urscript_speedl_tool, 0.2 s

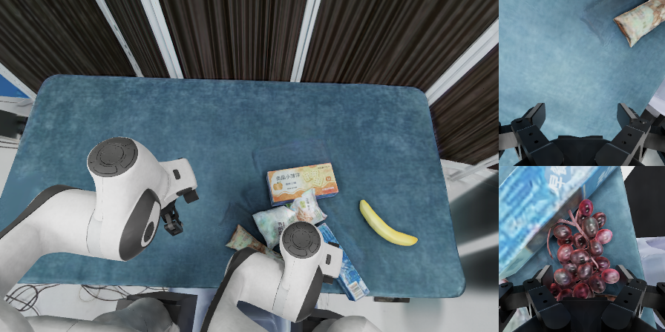R 143 850 45, 16 98 -7, -29 -2 -96, 75. L -196 696 163, 0 100 0, 40 0 -92, 85. Camera 868, -1 93 37, 100 1 0

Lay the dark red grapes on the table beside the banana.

speedl(in_tool([0.003, 0.001, 0.000, -0.02, -0.02, 0.00]), a=5) # right
rq_move(31) # right
speedl(in_tool([0.000, 0.000, 0.000, 0.00, 0.00, 0.00]), a=5) # left
rq_move(0) # left
